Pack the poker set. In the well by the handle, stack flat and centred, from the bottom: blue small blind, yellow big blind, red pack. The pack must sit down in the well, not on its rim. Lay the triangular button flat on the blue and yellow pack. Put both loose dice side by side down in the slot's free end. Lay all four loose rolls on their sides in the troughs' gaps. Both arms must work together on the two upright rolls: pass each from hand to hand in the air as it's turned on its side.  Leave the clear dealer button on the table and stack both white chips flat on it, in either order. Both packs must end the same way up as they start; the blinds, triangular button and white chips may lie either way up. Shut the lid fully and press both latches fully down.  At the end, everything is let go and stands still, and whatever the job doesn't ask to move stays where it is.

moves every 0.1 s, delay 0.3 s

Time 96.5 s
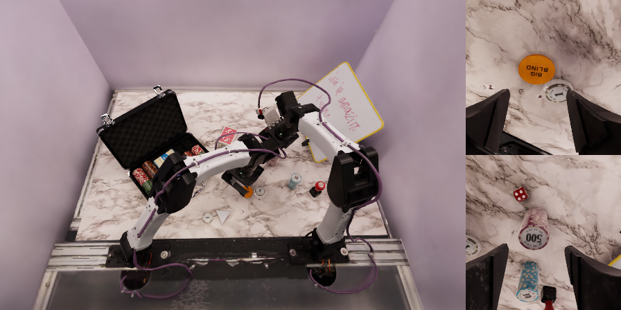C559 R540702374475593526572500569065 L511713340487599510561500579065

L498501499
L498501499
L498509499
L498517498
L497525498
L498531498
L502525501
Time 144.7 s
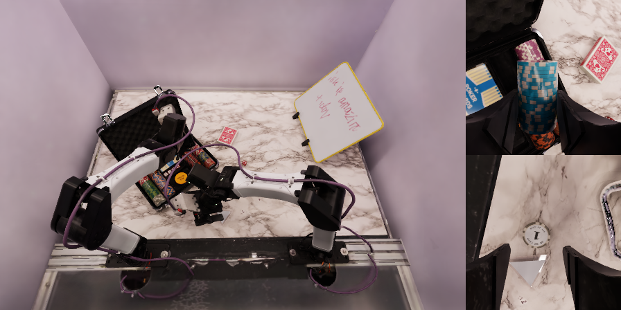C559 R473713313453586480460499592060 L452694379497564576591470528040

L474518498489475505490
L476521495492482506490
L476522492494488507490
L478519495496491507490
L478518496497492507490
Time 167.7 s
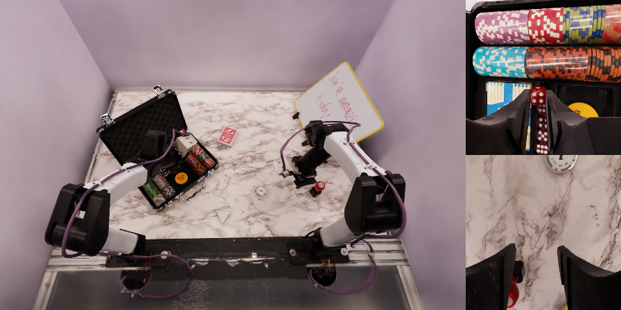C559 R551703341454587481460499591048 L448710367543567561567522429016

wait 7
L499502501
L498505502
L498508503
L498510503
L500510503
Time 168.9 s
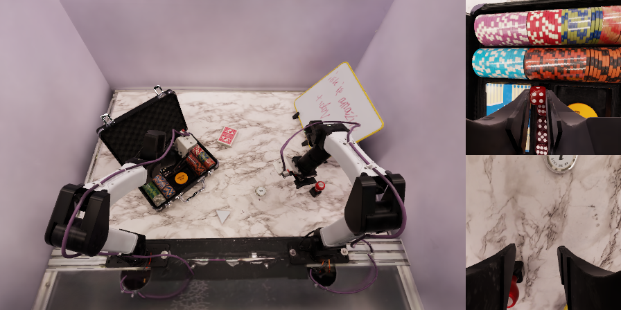C559 R551703341454587481460499591048 L449710367544566561567522429016

L500510502
L502508499
L503507497497500500490
L505507494496500500490
L506507493496501500490
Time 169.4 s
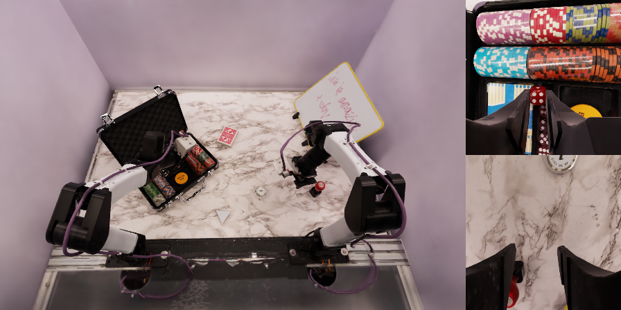C559 R551703341454587481460499591048 L448711368543565563567523430016

L506507493496500500490
L504507494496500500490
L504507494496500500490
L504506495496500500490
L503507496488501498490
L501508498481501497490
L501506499482501497490
L500504499487500497490
L498506495490500497490
L498507496492500497490
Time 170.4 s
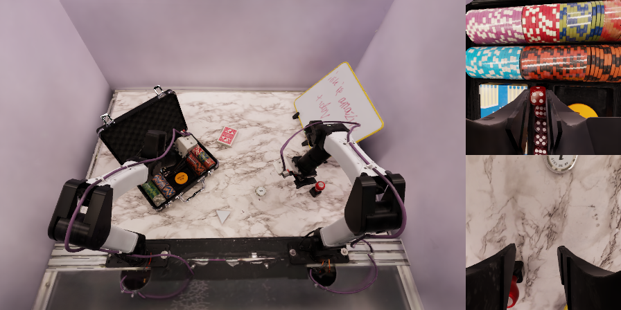C559 R551703341454587481460499591048 L449712368545569557566518427016

L498507497492499497490
L498507497493499498490
L498507497494499499490
L498507497494499500490
L498507497494499500490
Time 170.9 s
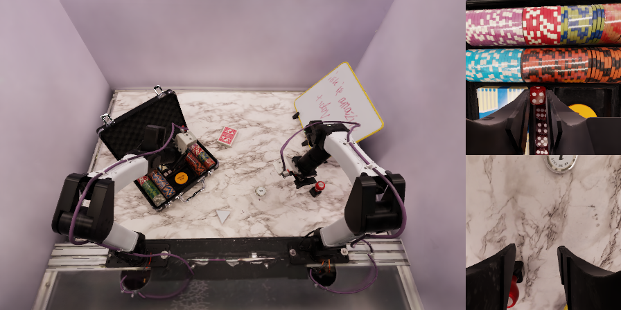C559 R551703341454587481460499591048 L449712368548571552565511425016

L498507497494499500490
L497507497495499500490
L497507496496498500490
L497507496497499500490
L497506496497499501490
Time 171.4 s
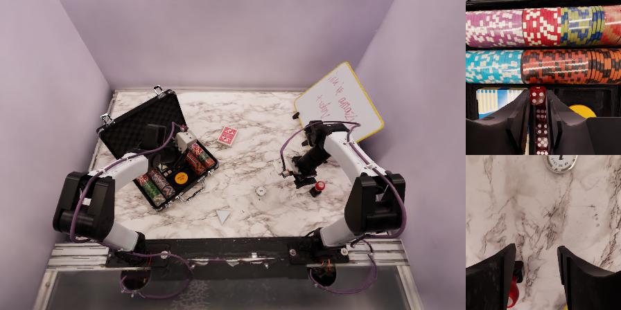C559 R551703341454587481460499591048 L449712368548571551565510425016

L497506496497499501490
L497506496497499501490
L497506496498499502490
L497506496
L496506493495499502490
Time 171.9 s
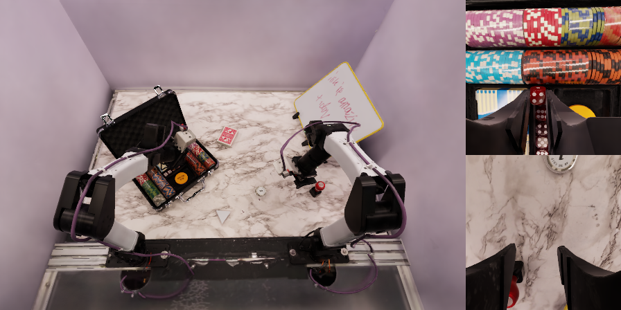C559 R551703341454587481460499591048 L449712368549571550566508425016

L495506490492499503490
L494506488489499503490
L493506486488499503490
L494506486490499503490
L494506486492499503490
L495505488494499502490
L496505489495499502490
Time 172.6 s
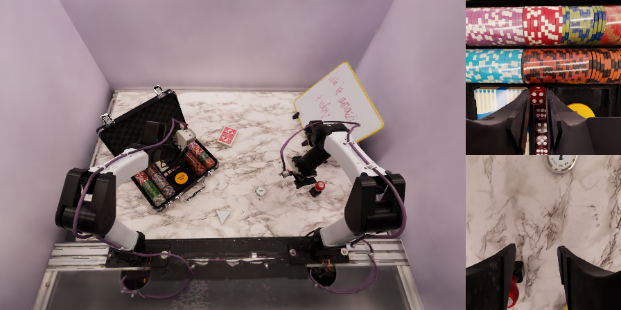C559 R551703341454587481460499591048 L449712368548574546566504425016

L496505490495499502490
L496505490495499502490
L496505490495499502490
L497505491496500501490
L497505492497500501490
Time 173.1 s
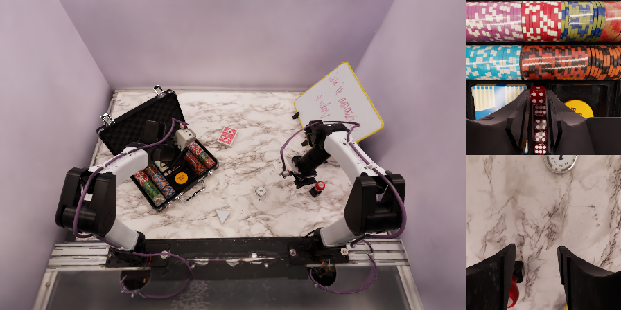C559 R551703341454587481460499591048 L449712367548576545566503425016

L497505492497500501490
L497504493497500501490
L497504493497500501490
L497504493497500501490
L497504493
L497504493
L498504493
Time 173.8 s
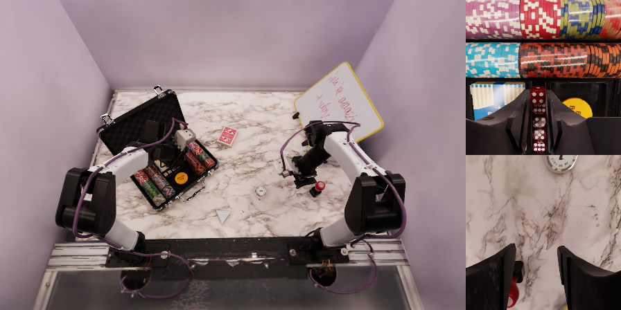C559 R551703341454587481460499591048 L448713367547576544566502425016

L498504493
L498504493
L498504493
L498504493
L498504493498500501514
L498504493498500501512
L498504494498500501511
L501498503
L501498503
L501498503
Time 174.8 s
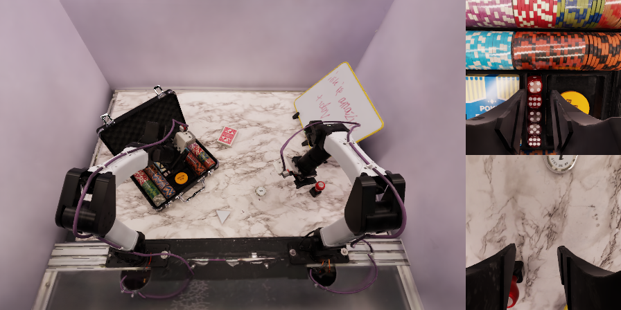C559 R551703341454587481460499591048 L448714364546579541567500425028

L501479503
L501460503
L510451492502499500506
L521444487505497499506
L532451485510496497514
L540462483511496496510
L538477484510494496507
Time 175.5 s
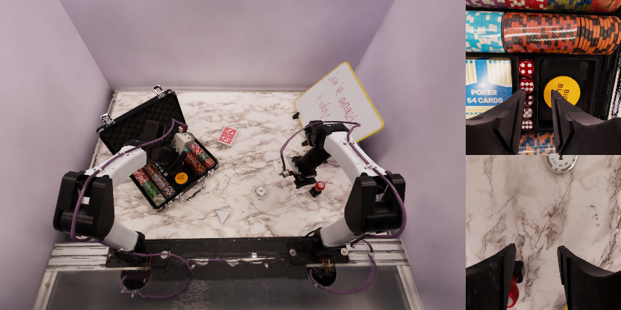C559 R551703341454587481460499591048 L446711358542584535568496427031

L537486484508493496510
L539484487510492495509
L539479493513492493507
L543476495515491491510
L545475497515491490509
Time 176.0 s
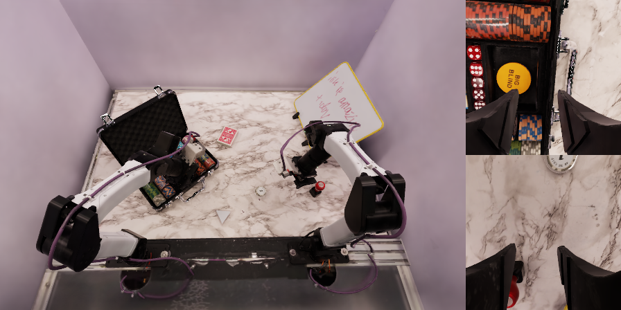C559 R551703341454587481460499591048 L455707345539585535570498428044

L546475498515491489507
L548475496514491488510
L549475494513490488509
L549475493513490487507
L550477490512490487510
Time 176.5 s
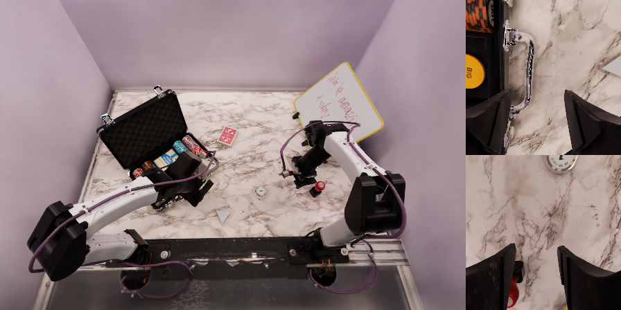C559 R551703341454587481460499591048 L466709331533586538573502432061

L548479491511489487510
L547480492509490487507
L543480496508491486500
L540481502508492485500
L538482506508493485500
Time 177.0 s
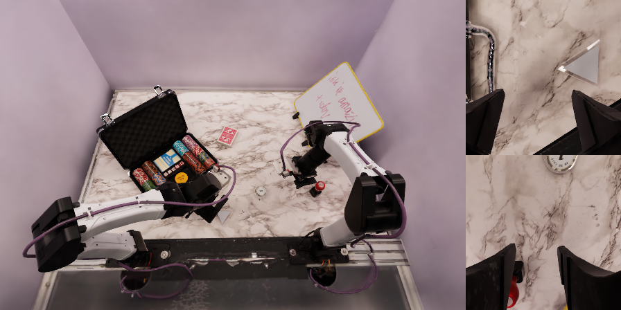C559 R551703341454587481460499591048 L476710321530585544577506436077

L537484507508495485500
L537486508508497485500
L536486508507498485500
L534487507507499486500
L533488506506499486500
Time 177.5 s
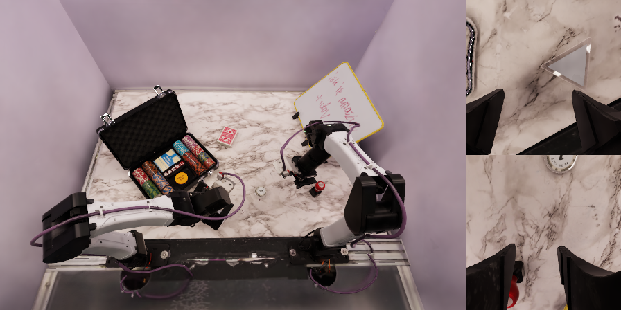C559 R551703341454587481460499591048 L479713317526584547581508442077

L534488505506499486500
L533487506506500486500
L532484507506500486500
L531482508506500486500
L531480508506500486500
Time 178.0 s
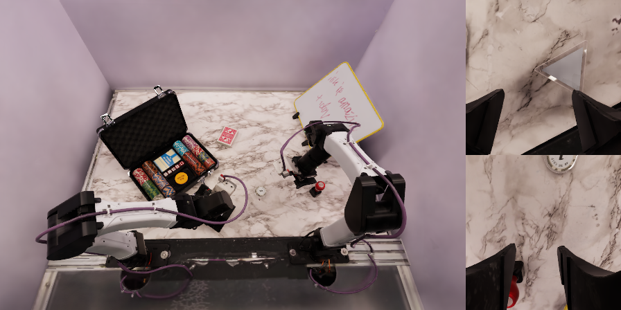C559 R551703341454587481460499591048 L481716316526584548582508443077

L531480508506500487500
L530480508506500487500
L529481507506501488500
L525482508505500489500
L521484507504500490500
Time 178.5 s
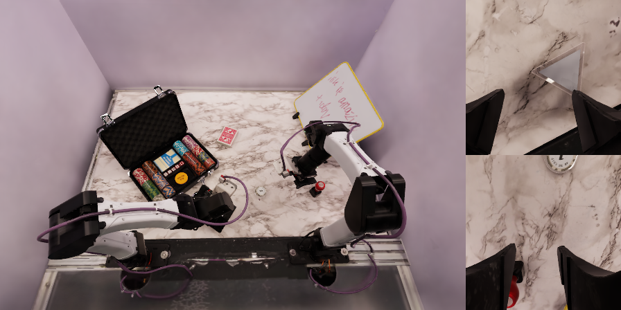C559 R551703341454587481460499591048 L482716316527583549582507443077

L516487506503500493500
L509493503501500496500
L503497501
hold
L498501499
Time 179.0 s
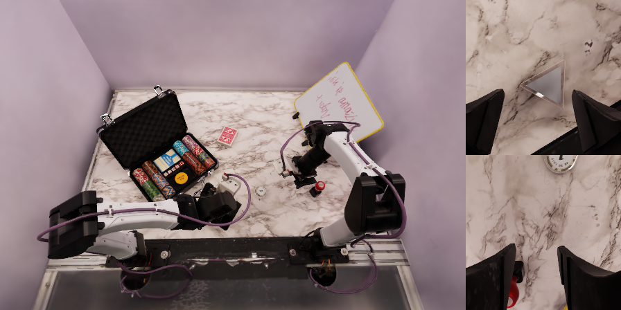C559 R551703341454587481460499591048 L488712318534578553583502444077

L498502499
L498501499
L498502499
L498502499
L498501499
L498501499
L498501498
L498501498
L498510498
L498517498
L498525498
L497532498
L498529498
L500520499
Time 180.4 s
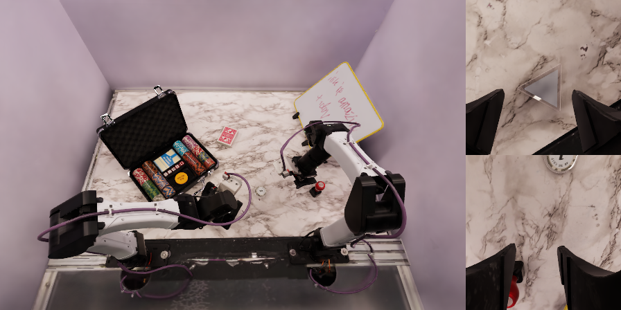C559 R551703341454587480460499591048 L489712318535577553583501444077

L503512500
L502510500
L500510499
L498510498
L497509498
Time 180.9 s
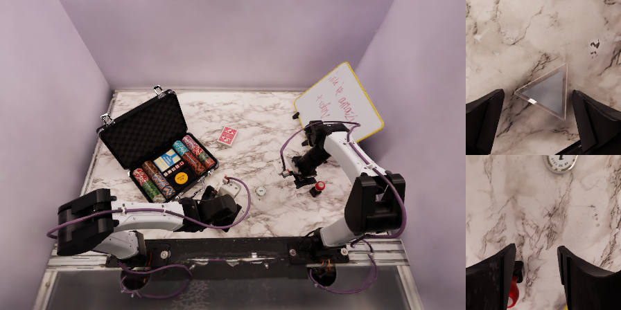C559 R551703341454587480460499591048 L488719318534578553582502444077

L497509498
L497509498499500500489
L496509498499500501489
L497508498499500501492
L499504499
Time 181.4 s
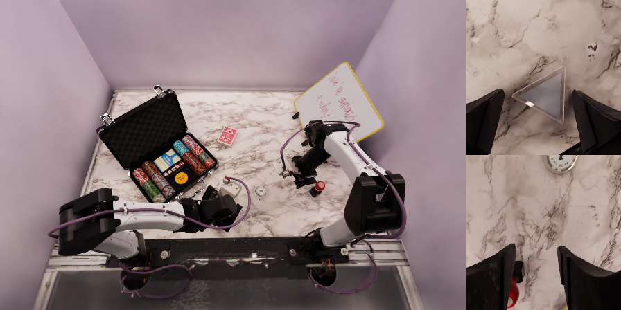C559 R551703341454587480460499591047 L489720318535577553583501444076

L498504499
L497504499
L496503499499500501483
L497503499499500501482
L497503498499500502487
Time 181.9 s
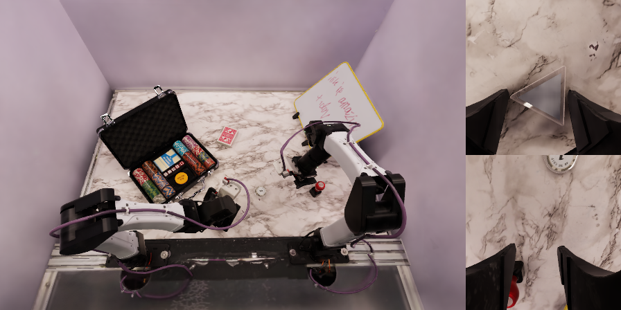C559 R551703341454587480460499591047 L489721318536577553583501444067

L497503497499501502491
L497503498499501502491
L496503499499500502491
L496483498
L496462498
L486455507499497502490
L481450519501492499490
L481455525503490497490
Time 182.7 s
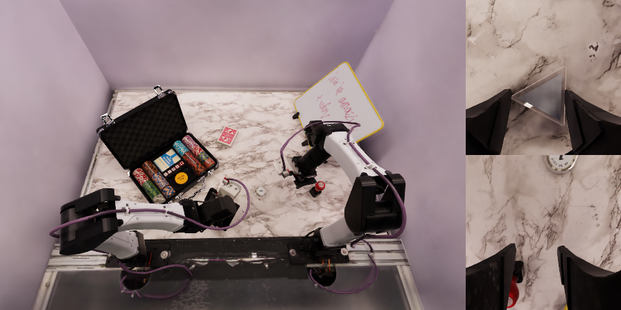C559 R551703341454587480460499591047 L488721318535577553582501443060

L474466532503488498490
L473473534503488498490
L472474538504487497490
L472474539505488496490
L472475539506488496490
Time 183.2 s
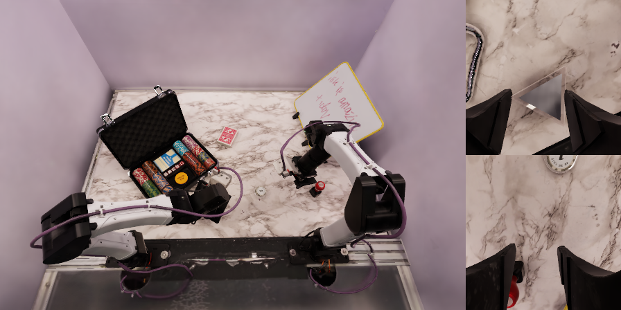C559 R551703341454587480460499591047 L479712322526581553588503452060

L472476539506489497490
L471478539506489497490
L470478539506489498490
L470477541507489498490
L482476532508494497490
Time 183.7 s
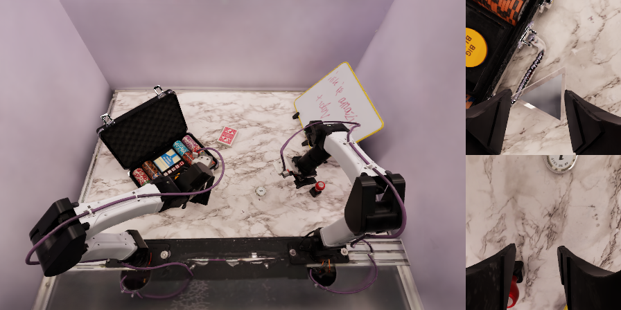C559 R551703341454587480460499591047 L466710335516581557596502471060

L483475534508494497490
L483473537508493497490
L476472545509490497490
L484472539509492498490
L484474539509493498490
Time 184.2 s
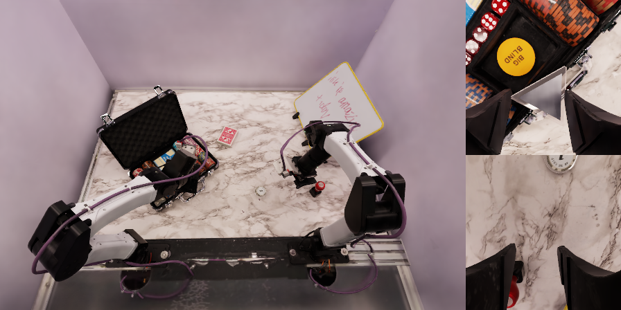C559 R551703341454587480460499591047 L453710343506582557599503485060

L482473541510493498490
L473472548510489498490
L468472552510488499490
L472471551511489499490
L476471548511491500490
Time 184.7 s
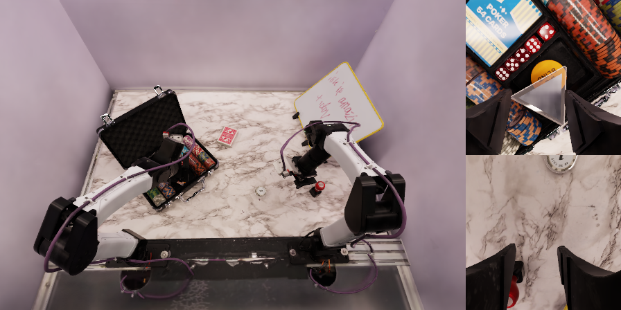C559 R551703341454587480460499591047 L443709351498583556600502500060

L480472543511492500490
L486478537511495500490
L490483532511497500490
L493487528511498500490
L494487526511499500490
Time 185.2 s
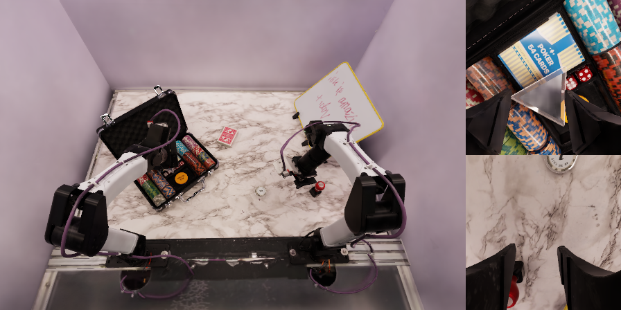C559 R551703341454587480460499591047 L432708362489583555599503516060

L494488524510499500490
L494490522510499501490
L494492520509499501490
L494493519508499501490
L493491518508499501490
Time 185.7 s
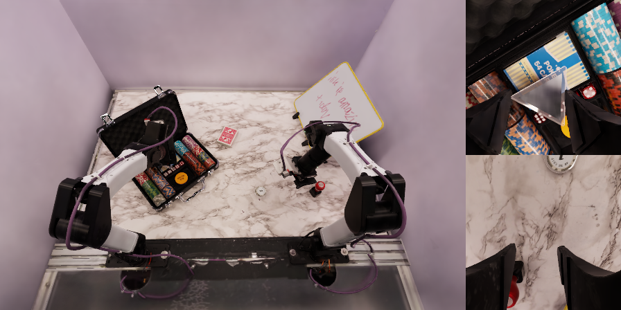C559 R551703341454587480460499591047 L430710366488582557598502519060

L494488518508500501490
L495485516508500501490
L497484516508500501490
L497484515508500501490
L497484515508500501490
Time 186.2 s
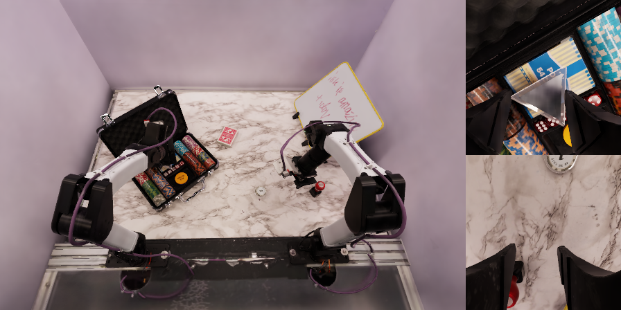C559 R551703341454587480460499591047 L429712367487581557598501520060

L497485514508500501490
L497487512506500501490
L498488509505500501490
L498490506504500501490
L499490505503500501490
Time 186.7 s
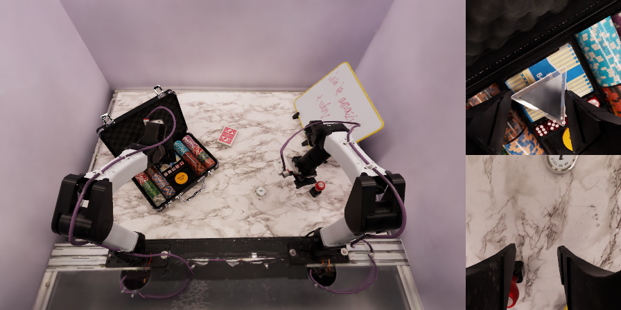C559 R551703341454587480460499591047 L429711369487580559598501520060

L499491504
L500493503
L500497501
hold
L500502498
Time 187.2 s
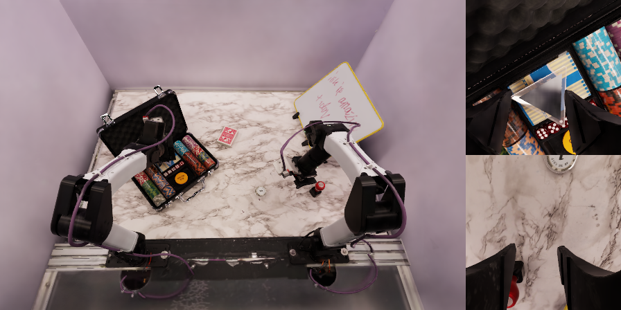C559 R551703341454587480460499591047 L428709371487577562598501519060

L500502498
L500502498
L500502498
L500502498
L500502498
L500502498
L500502498
L500506498500499500490
L500509497502499500490
L499511497
L500512496
L501511498
L501510500
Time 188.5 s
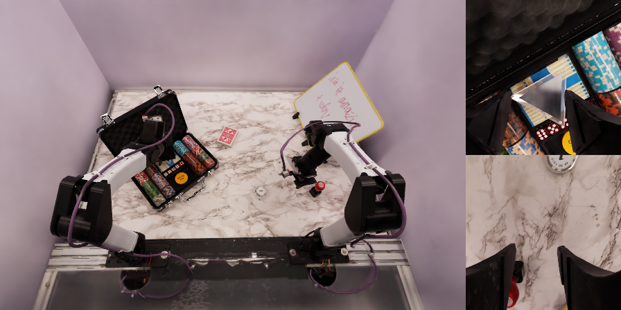C559 R551703341454587480460499591047 L428709371486577563598501520060

L501513500
L501512499
L501511499
L501510498
L501511497
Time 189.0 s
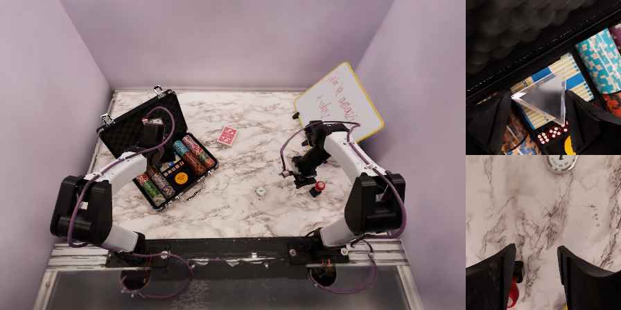C559 R551703341454587480460499591047 L428711371486576564598501520060

L501511497
L501511497
L501510497
L501507498
L501504499
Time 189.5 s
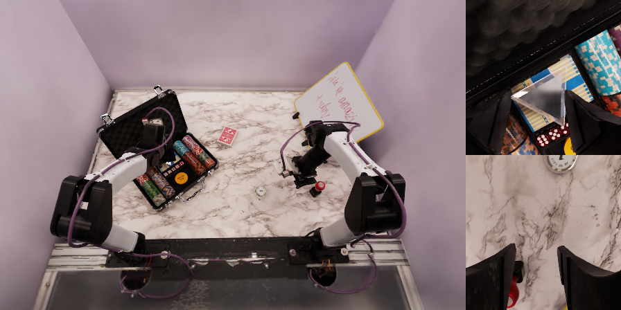C559 R551703341454587480460499591047 L428711371486575565598501520060

hold
hold
hold
hold
L500500500500500500514
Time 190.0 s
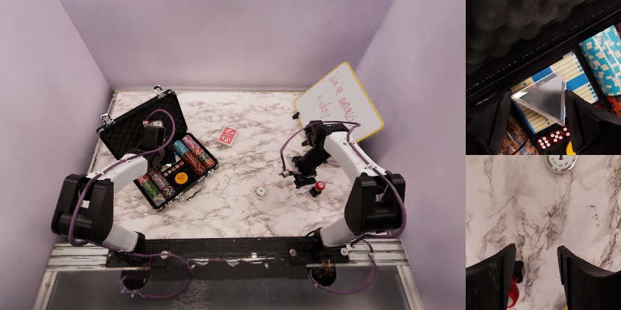C559 R551703341454587480460499591047 L428713370486575564598501520060

L500500500500500500509
L500500500500500500507
hold
hold
hold
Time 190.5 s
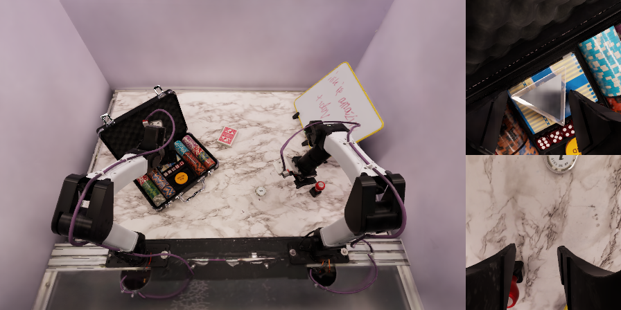C559 R551703341454587480460499591047 L428713370486575564598501521069

hold
L500481499
L500461499
L513450506500503500500
L527442514502507500500
L538459517501510500500
L543481512497511501500
L539499511495511502500
